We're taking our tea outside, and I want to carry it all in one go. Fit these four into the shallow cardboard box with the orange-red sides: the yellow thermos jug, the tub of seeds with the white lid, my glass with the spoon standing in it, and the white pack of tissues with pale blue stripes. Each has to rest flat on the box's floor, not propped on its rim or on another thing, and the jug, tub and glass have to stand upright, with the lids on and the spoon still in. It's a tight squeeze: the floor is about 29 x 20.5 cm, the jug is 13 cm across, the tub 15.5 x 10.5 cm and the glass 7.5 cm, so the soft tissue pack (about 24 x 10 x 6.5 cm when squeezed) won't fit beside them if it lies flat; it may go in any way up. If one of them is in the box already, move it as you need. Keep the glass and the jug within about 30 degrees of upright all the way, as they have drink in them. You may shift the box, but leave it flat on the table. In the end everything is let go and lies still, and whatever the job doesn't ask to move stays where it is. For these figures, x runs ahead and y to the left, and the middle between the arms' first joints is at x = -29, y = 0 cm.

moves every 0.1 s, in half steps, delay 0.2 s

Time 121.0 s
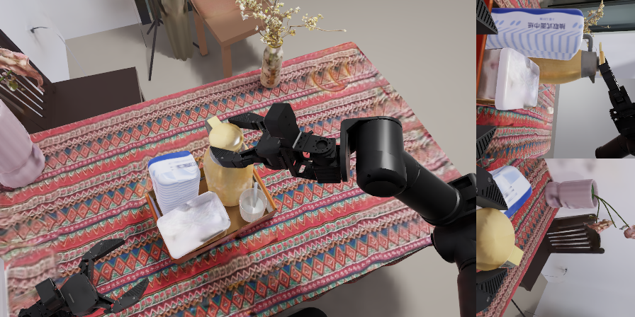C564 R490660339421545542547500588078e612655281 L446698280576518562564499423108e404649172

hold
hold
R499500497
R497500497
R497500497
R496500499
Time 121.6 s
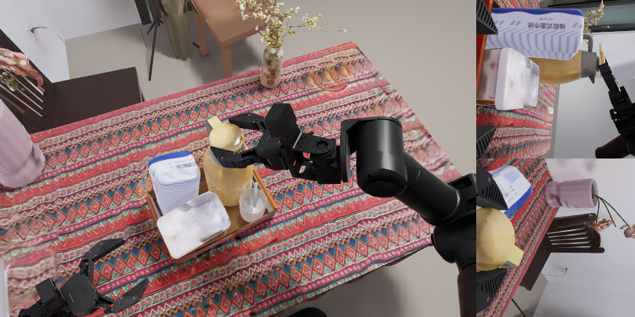C564 R490660339421545542547500588078e612655281 L446698280576518562564499423108e404649172

R494500498
R494500498
R496500501
R496500501
hold
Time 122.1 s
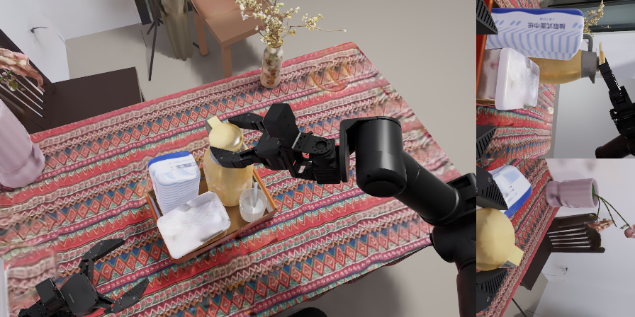C564 R490660339422546542547500588078e611655281 L446698280576518562564499423108e404649172

R497500501
hold
R499500502
R501500503
R501498503
hold
R503498503
R504498501
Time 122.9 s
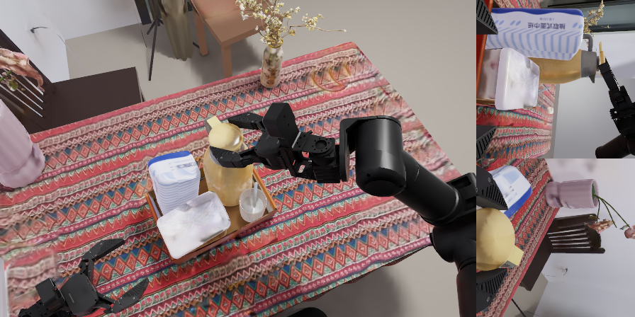C564 R490660339421546542547500588078e611655281 L446698280576518562564499423108e404649172

R504496501
hold
R502498501
R503498499
R501498498
hold
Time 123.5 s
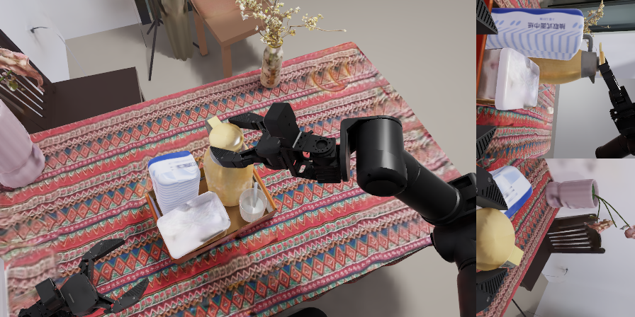C564 R490660339421546542547500588078e612655281 L446698280576518562564499423108e404649172

R498498499
R496500499
R496500499
R496500499
R496500499
R496500499
R496502501
R496502501
hold
R497502501
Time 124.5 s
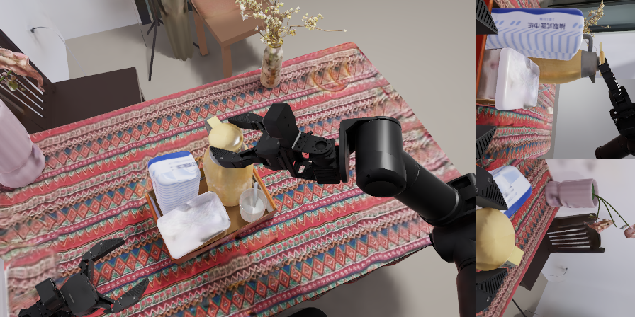C564 R490660339421545542547500588078e611655281 L446698280576518562564499423108e404649172

R499502502
R501500503
hold
R503500503
R503500503
R506500502
R506500502
R506500502
R504498501
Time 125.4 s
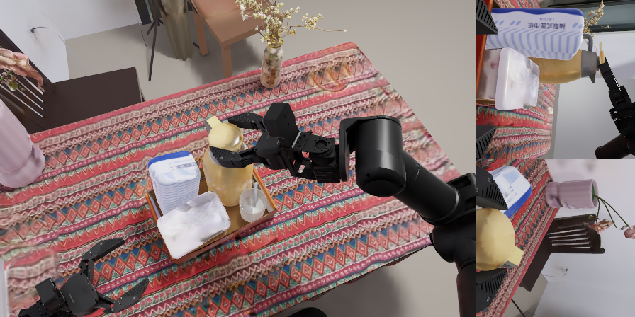C564 R490660339421545542547500588078e611655281 L446698280576518562564499423108e404649172

hold
R502498501
R503498499
hold
R501500498
hold
R499502497
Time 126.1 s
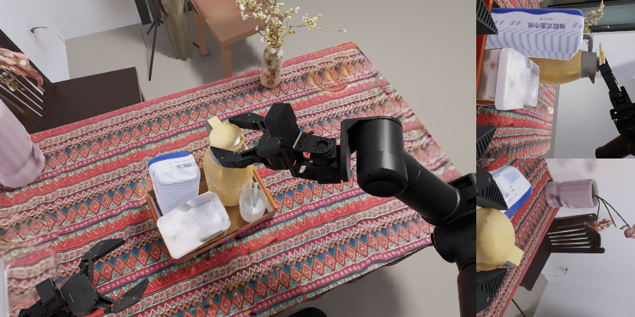C564 R490660339421545542547500588078e612655281 L446698280576518562564499423108e404649172

R498502499
R496502499
R496502499
R496502501
R496504501
R496504501
R497504501
R497502501
R497502503
R499502504
hold
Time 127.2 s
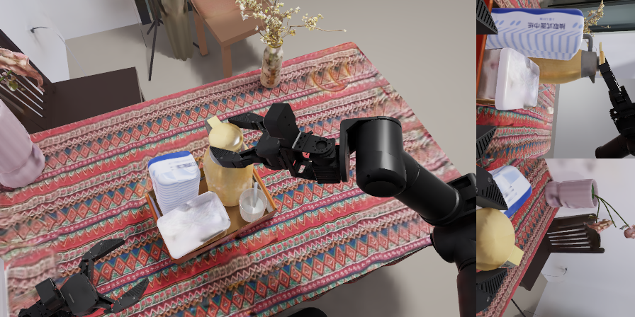C564 R490660339421545542547500588078e612655281 L446698280576518562564499423108e404649172

R501502503
R503502503
R504502501
hold
hold
R502500501
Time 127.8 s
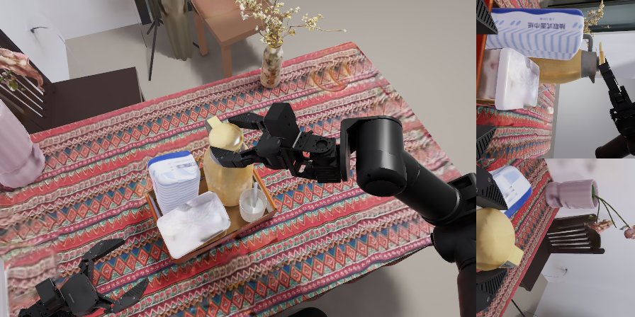C564 R490660339421545542547500588078e612655281 L446698280576518562564499423108e404649172

hold
R503500499
hold
R501500498
R499500497
hold
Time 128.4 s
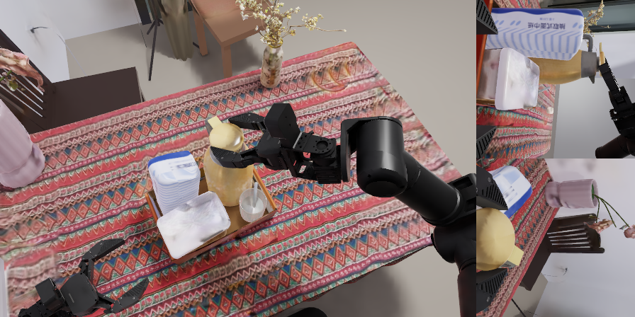C564 R490660339421545542547500588078e612655281 L446698280576518562564499423108e404649172

R497502497
R496502499
R494502498
R494502498
R494502498
R496502501
R496502501
R496502501
R497502501
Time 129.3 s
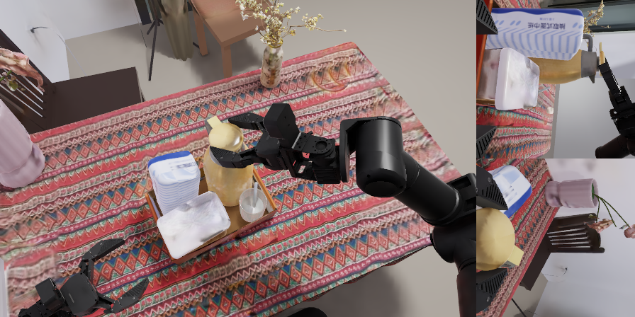C564 R490660339421545542547500588078e612655281 L446698280576518562564499423108e404649172

hold
R499502502
hold
R501500503
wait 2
R502500501
hold
R502498501
R503498499
R501498498
hold
R499500497
hold
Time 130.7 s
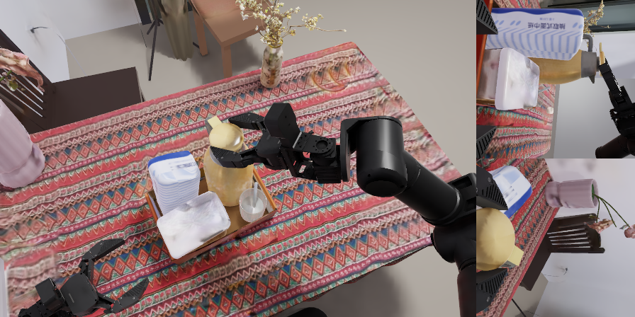C564 R490660339421545542547500588078e612655281 L446698280576518562564499423108e404649172

R497500497
R497500497
R495502496
R495502496
R494502498
R494502498
R496502499
hold
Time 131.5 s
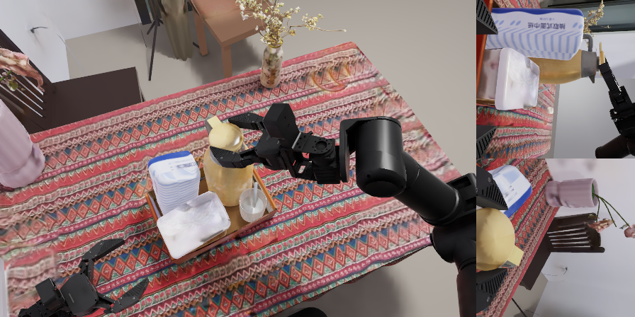C564 R490660339422545542547500588078e611655281 L446698280576518562564499423108e404649172

R497502501
hold
R497500501
R500500500
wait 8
R503506497499500497490
R506512496
R508516494
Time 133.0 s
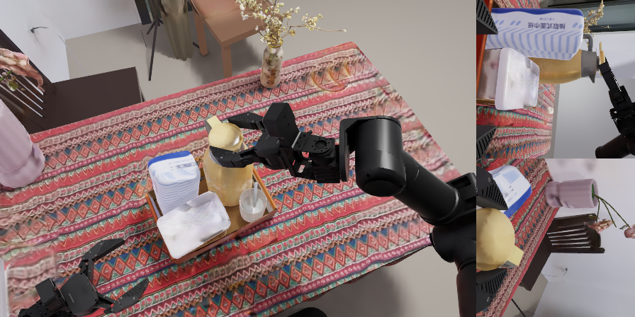C564 R490660339422546542547500588078e611655281 L446698280576518562564499423108e404649172

R508522494497500497490
R506526494496498494490
R507530492496498492490
R509532493494498492490
R509536493494500492490
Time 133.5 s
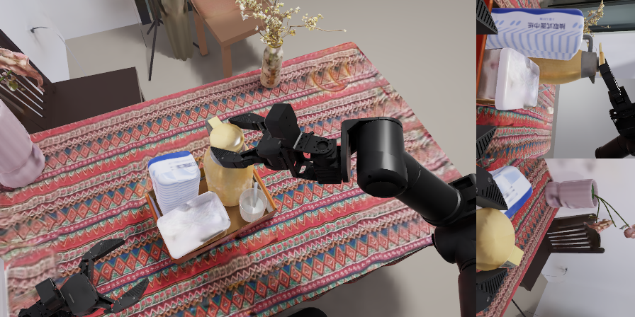C564 R490660339421545542547500588078e612655281 L446698280576518562564499423108e404649172

R510538491494500492490
R510542491494498492490
R508540490496498492490
R508540490496500492490
R510542491496500492490
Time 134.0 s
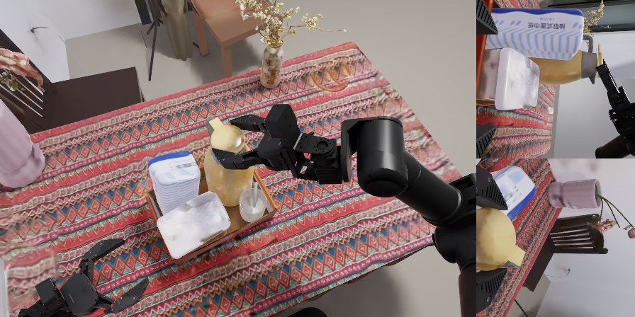C564 R491661339422547541547500589078e612655281 L446698280576518562564499423108e404649172

R510544491494498494490
R510546489494498492490
R510546491494500492490
R510548489494500492490
R510548489494500492490
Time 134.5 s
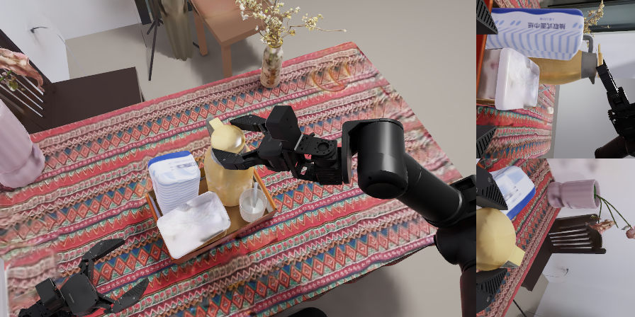C564 R491661338421546542547500588078e613655280 L446698280576518562564499423108e404649172

R510550489493498491490
R500500500500500500490
hold
R500502500
hold
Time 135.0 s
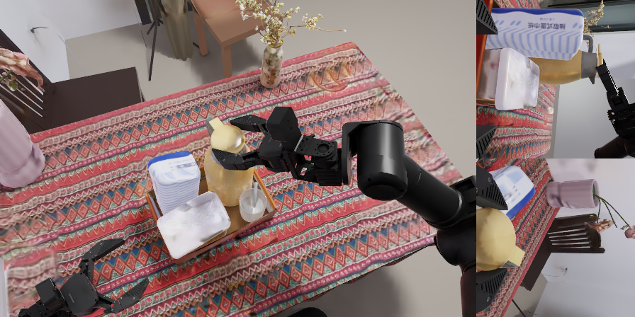C564 R491661339421545542547500588078e613656280 L446698280576518562564499423108e404649172

hold
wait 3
R501502498500500500523
R501502498500500500523
R500500500500500500519
R497494501500500500508
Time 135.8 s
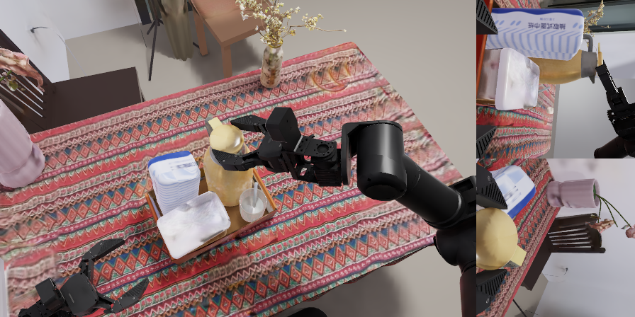C564 R491663338422546542547500588091e613656280 L446698280576518562564499423108e404649172

R497494501
R498496499
hold
hold
R506494496
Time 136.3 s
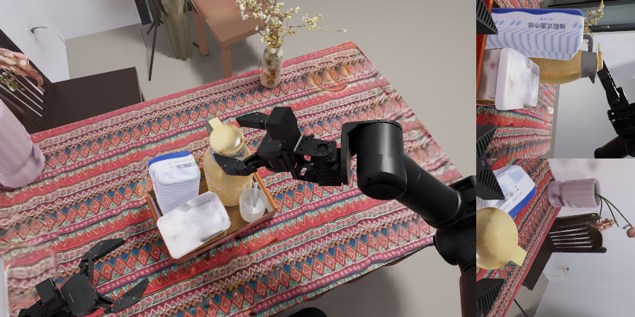C564 R491662339422546542547500588099e614655280 L446698280576518562564499423108e404649172

R511490493
R527480488
R540474482
R557462477
R565456472
R569452471
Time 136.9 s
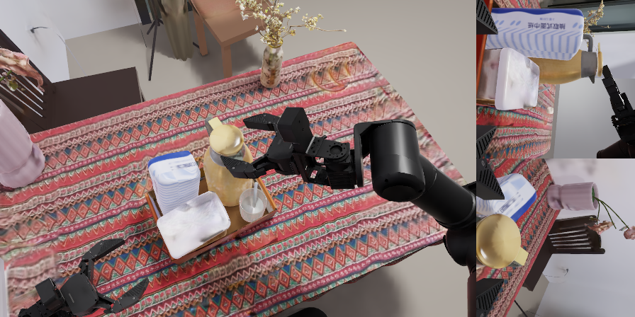C564 R497657334421546541547501589099e618653278 L446698280576518562564499423108e404649172

R570454469
R554466479
R538476488
R518490496
R506496500
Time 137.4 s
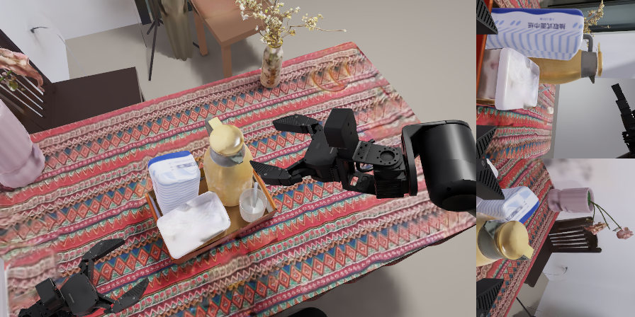C564 R512647327421546542547500588099e632645273 L446698280576518562564499423108e404649172

hold
hold
hold
hold
hold
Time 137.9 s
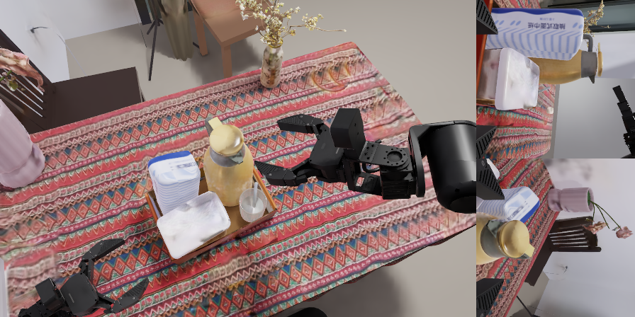C564 R513646327421546542547500588099e633644272 L446698280576518562564499423108e404649172

hold
hold
hold
hold
hold
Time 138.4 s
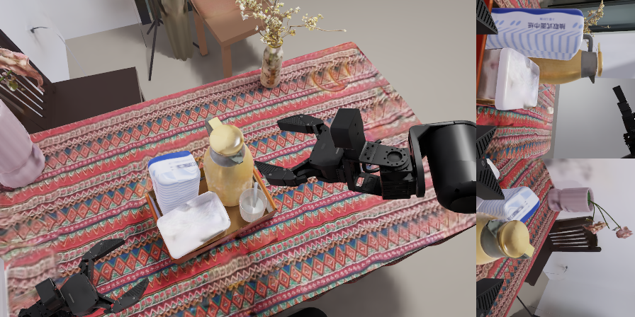C564 R513646327422546542547500588099e633644272 L446698280576518562564499423108e404649172

hold
hold
hold
hold
hold
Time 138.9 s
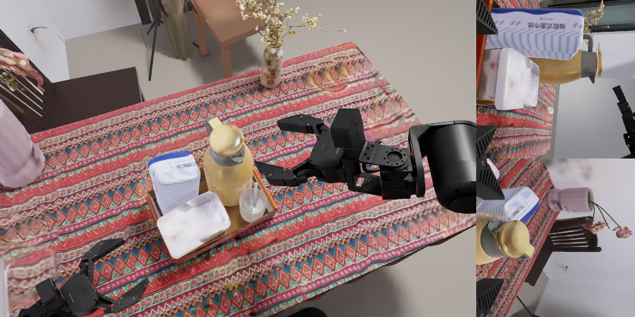C564 R513646327422546542547500588099e633644272 L446698280576518562564499423108e404649172

done
